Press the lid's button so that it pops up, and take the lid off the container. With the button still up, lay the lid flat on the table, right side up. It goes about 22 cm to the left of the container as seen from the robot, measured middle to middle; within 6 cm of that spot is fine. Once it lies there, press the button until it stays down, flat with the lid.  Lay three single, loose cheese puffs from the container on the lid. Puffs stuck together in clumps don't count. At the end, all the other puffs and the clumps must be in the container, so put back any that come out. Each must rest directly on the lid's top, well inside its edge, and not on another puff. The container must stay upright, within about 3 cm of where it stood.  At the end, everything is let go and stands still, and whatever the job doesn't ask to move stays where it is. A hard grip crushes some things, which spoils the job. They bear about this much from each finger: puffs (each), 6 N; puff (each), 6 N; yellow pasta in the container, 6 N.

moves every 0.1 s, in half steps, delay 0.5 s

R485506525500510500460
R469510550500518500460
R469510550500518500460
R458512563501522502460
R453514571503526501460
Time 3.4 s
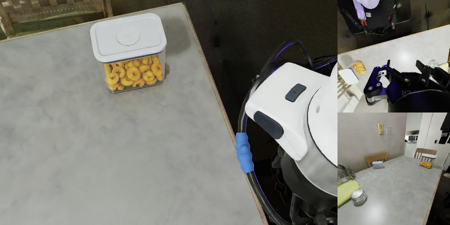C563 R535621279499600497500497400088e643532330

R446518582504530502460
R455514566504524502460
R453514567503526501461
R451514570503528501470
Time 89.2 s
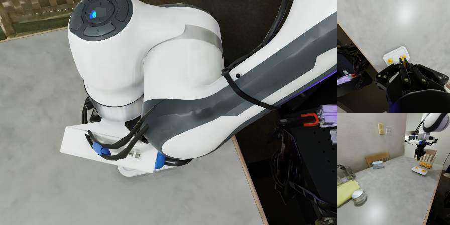C563 R481664317501600500403501525011e583538321

R481562495
R482548497
R482540497
R481536495
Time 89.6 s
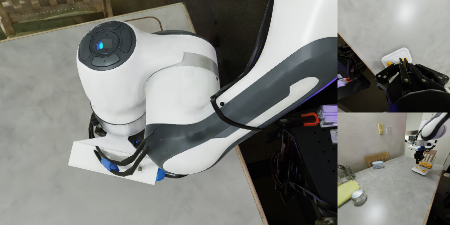C563 R482675317501600501403501525011e578541319

R481534495
R480534498
R480536498
R480536498
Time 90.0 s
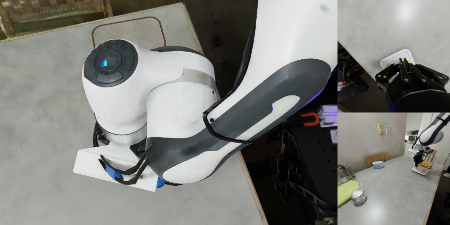C563 R482683317502600501403501526011e573544318

R480532498
R480524498
R480518498
R478516499
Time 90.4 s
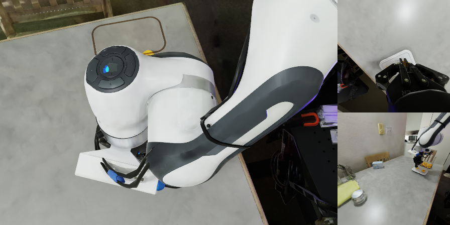C563 R482686317501600501403501526011e572545318

R478514499
R478514499
R481514499
R484510500
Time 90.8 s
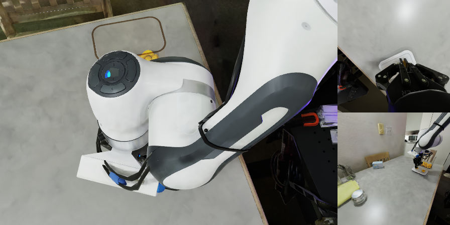C563 R482688317501600502403501526011e570547318

R489506502
R496502500
hold
hold
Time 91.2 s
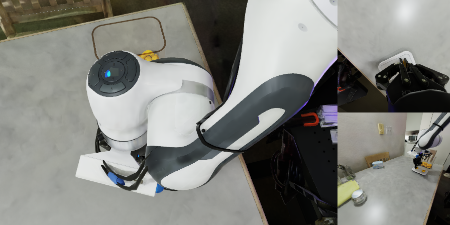C563 R480689316501600500404500527011e570547318

R503496498
R503496501
R503496501
R503496501
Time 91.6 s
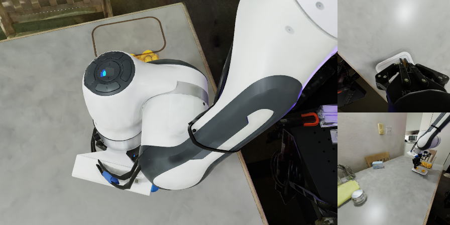C563 R479690317500600499404500526011e568549318

R503496501
R503496501
R503496501
R503496501502500499510
R503496501502500499510
R503496501502500499507
R503498501
R503498501
R504498500
R504498500
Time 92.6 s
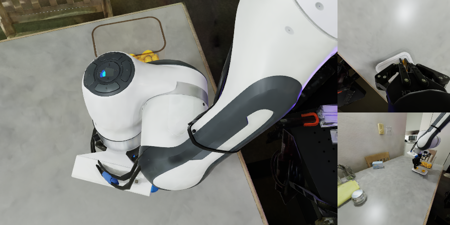C563 R479690316500600499404500526021e568549318

R504500500
R505500501
R504500502
R508482502
R514464504
R513432502
R512408500
R504386500
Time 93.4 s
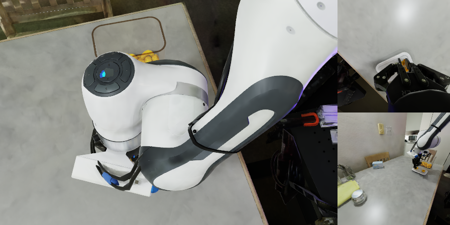C563 R479690316500600500403501526021e568548318

R499374498
R499408498
R497446499
R498482501
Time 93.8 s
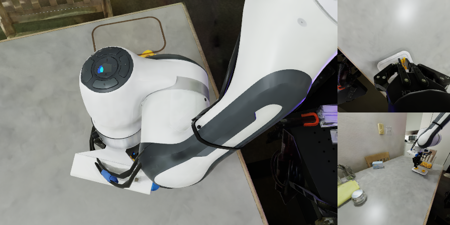C563 R479685317501600500403501526021e571546318

R498504501
R498512501
R497512499
R496510500
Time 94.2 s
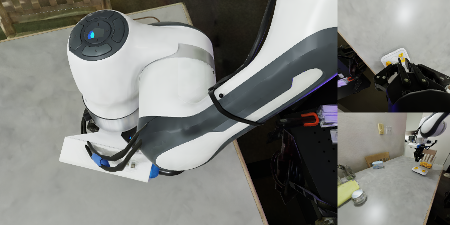C563 R479668316501600500403501526021e580540320

R496508500
R493506500
R493504500
R491502501
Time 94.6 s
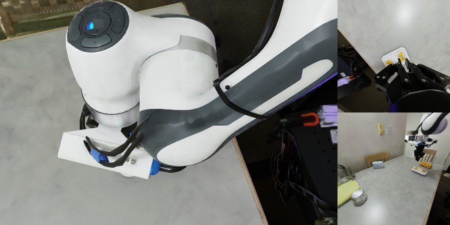C563 R480666316501600500403501526021e581539320

R491500501
R491498501
R493498500
R495500499
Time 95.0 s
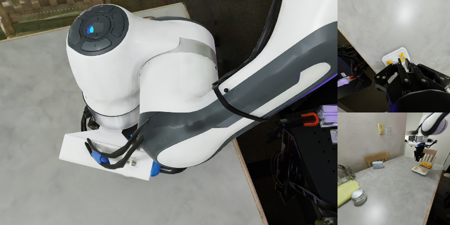C563 R480668316502600500404502526021e581539320

hold
hold
hold
hold
